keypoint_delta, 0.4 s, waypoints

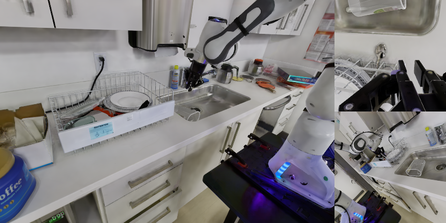R 145 321 837, -17 96 22, 58 28 -77, 20. Camera 1252, 4 50 87, 100 -7 0

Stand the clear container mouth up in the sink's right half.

R553605573479490502480494517
